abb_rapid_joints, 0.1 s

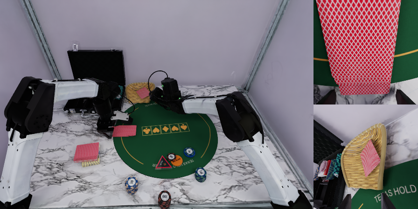R joints 37 146 112 10 3 49, 566 7 78, 77 50 -40, 12 -72 -68, 35. L joints -26 128 98 -60 4 63, 379 204 12, -1 -6 -100, -100 -2 1, 75. Camera -160 -6 637, 76 0 -65, 0 -100 1
T_ROB_R: MoveAbsJ [36.7,145.8,111.5,10.5,3.4,49.4], vmax, fine, tool0;
T_ROB_R: g_MoveTo 35.2;
T_ROB_L: MoveAbsJ [-26.0,127.7,98.1,-60.2,4.4,63.1], vmax, fine, tool0;
T_ROB_L: g_MoveTo 75.1;

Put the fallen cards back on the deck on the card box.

T_ROB_R: g_MoveTo 36.0;
T_ROB_L: MoveAbsJ [-25.9,127.5,97.3,-59.3,4.5,63.1], vmax, fine, tool0;
T_ROB_L: g_MoveTo 75.9;
